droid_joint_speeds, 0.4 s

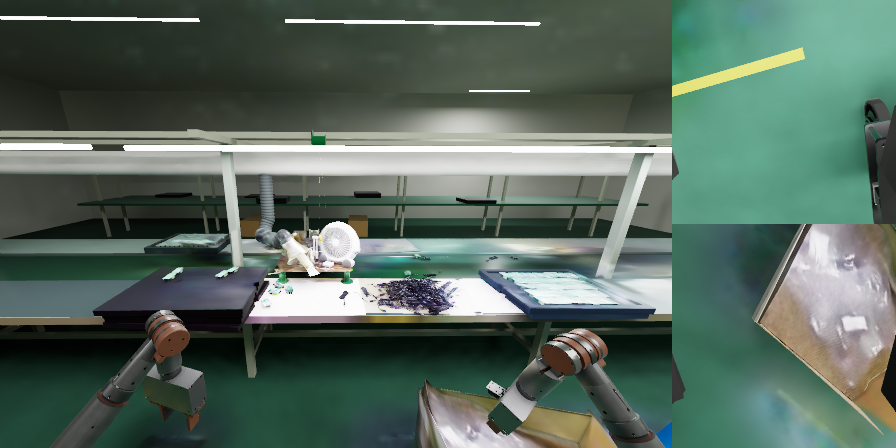R joints -75 56 101 -121 36 118 -13, 586 -425 66, 31 0 -95, 53 -83 17, 72. L joints -115 -78 107 -113 -24 131 -25, 573 405 62, 1 3 -100, -24 -97 -3, 72. Torso joints 433. Base. Camera 132 2 692, 97 1 -25, 1 -100 0

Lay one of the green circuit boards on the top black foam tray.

[0.49, 0.46, -0.42, -0.05, -0.52, 0.23, 0.84, 0.00, -0.32, 0.05, 0.83, -0.17, -0.06, -0.17, 0.59, 0.00, 0.000, 0.000, 0.000, -0.002]
